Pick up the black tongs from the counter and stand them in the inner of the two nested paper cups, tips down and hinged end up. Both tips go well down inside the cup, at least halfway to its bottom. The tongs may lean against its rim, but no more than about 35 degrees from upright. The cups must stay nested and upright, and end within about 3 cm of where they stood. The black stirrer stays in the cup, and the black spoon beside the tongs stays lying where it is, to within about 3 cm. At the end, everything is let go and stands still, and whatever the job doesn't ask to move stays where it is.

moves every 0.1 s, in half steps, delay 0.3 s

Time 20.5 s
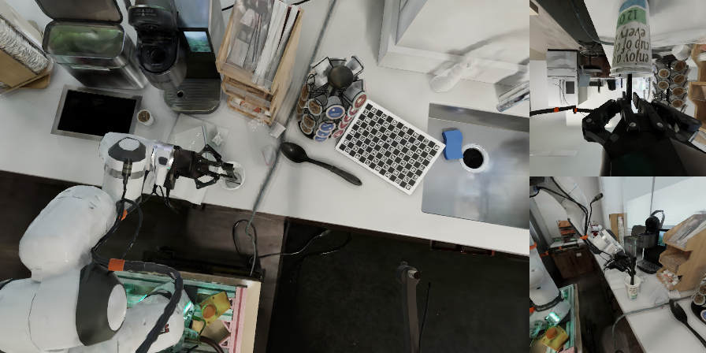C580 R476742293595526483518500598021e416639220

hold
hold
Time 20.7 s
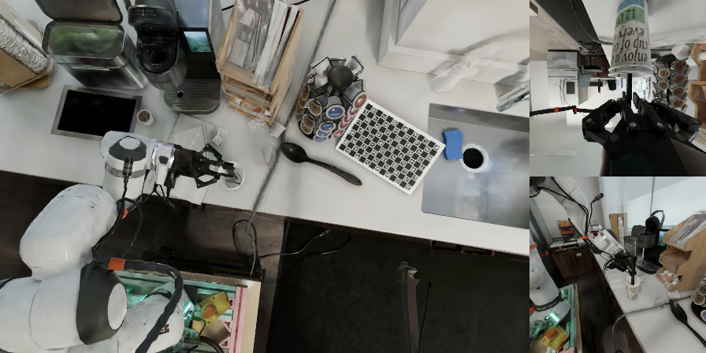C580 R476741294595526483518500598021e416639220

hold
hold
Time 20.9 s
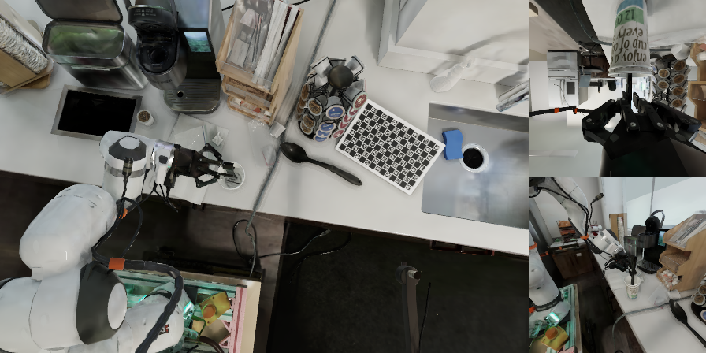C580 R476742294595526483518500598021e416639220

hold
hold
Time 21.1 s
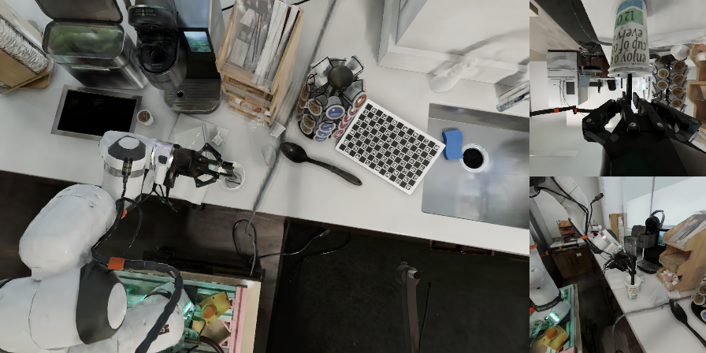C580 R476742294595526483518500598021e416639220

R501498498498500499540
R501498498498500499540
R501498498498500499540
R501498498498500499539
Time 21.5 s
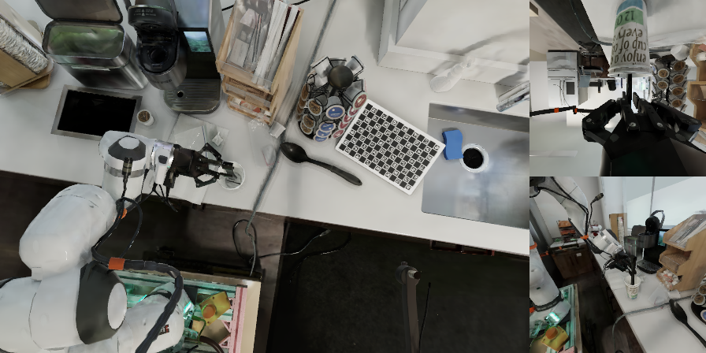C580 R476742294595526483518500598021e416639220

R501498498498500499530
R499498498498500499520
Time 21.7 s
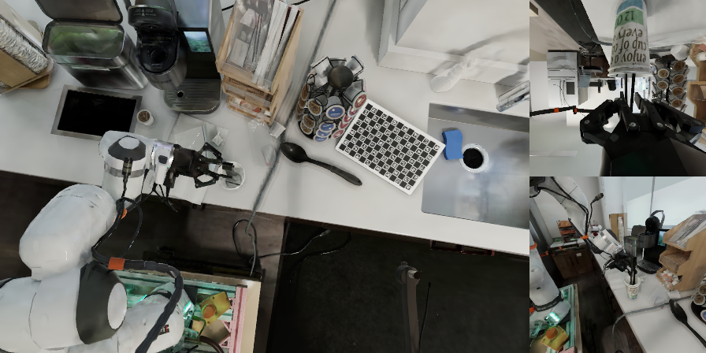C580 R476742294595526483518500598039e416639220

R487482500498500499511
R474468503
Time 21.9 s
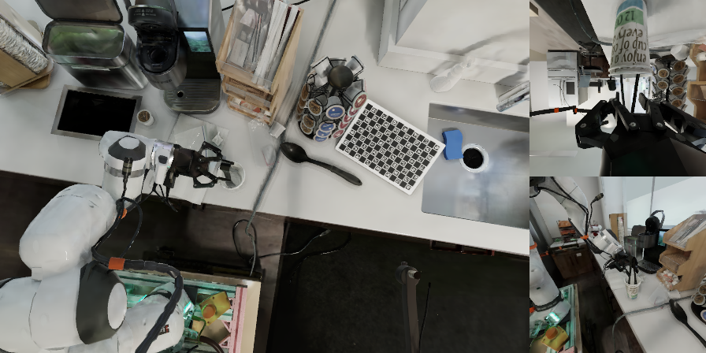C580 R476742294595526483518500598058e416639220

R447438509
R427412513
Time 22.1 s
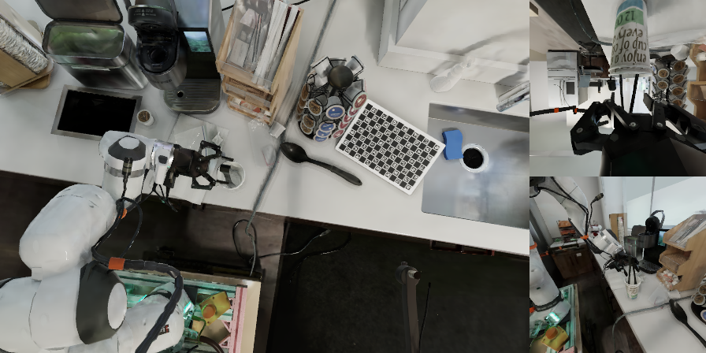C580 R476741294595526483518500598069e416639220

R411392517
R405384515
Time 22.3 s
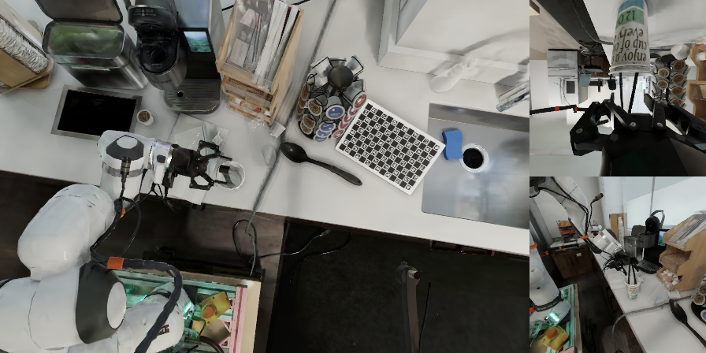C580 R473739294595525482518501598069e416639220

R433414509
R461448503
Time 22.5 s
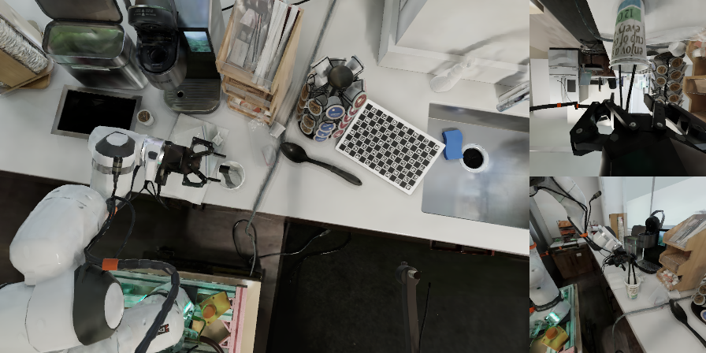C580 R467733296595525482518501598069e415638217

R489478496
R499490496
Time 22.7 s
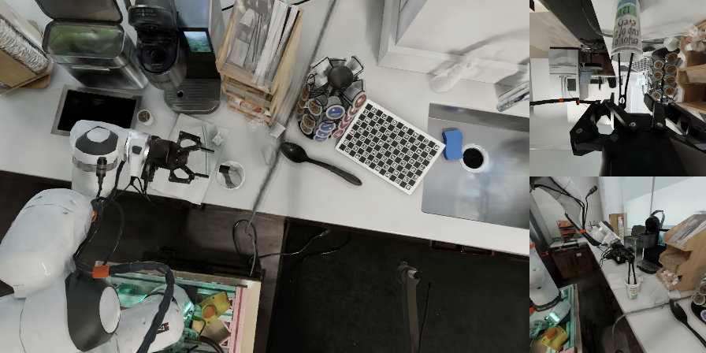C580 R460725297595525483518501598069e414637215

R501494496
R501494496
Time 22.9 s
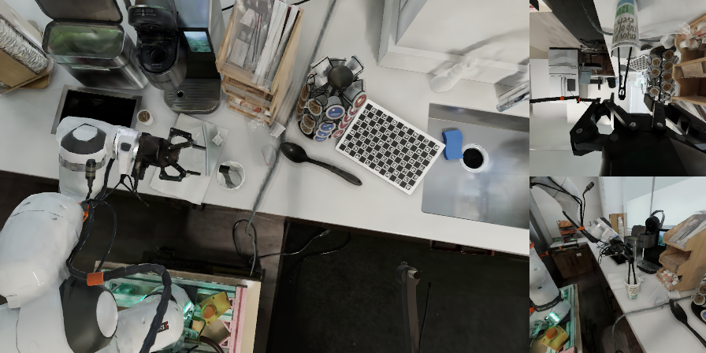C580 R459723297595526483518501598069e414637213

R501496498
R499496498
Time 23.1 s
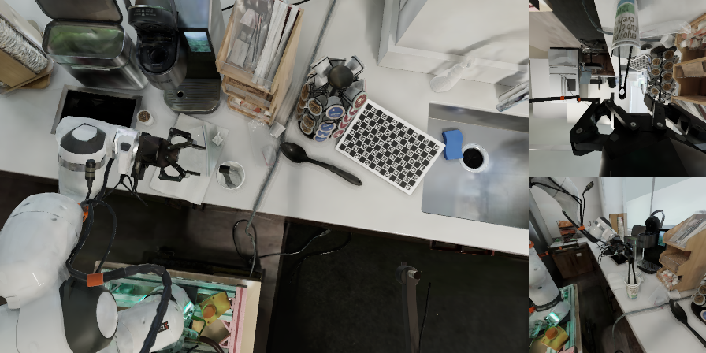C580 R459723297595526483518501598069e414637213

R498496499
hold
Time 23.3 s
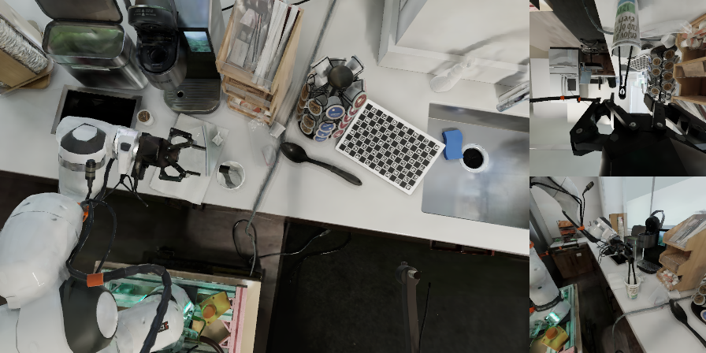C580 R459723297595526482518501598069e414637213

hold
hold
